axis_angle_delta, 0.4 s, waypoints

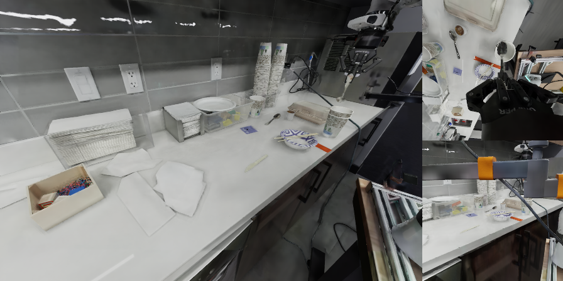R 285 -368 267, 5 24 -97, -99 10 -3, 14. Camera 388 502 402, 46 -71 -54, -84 -55 1

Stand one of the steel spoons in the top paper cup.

position: -2.0 0.6 1.8; rotation: 0.88 -0.16 0.44 7.0; gripper: 0.0
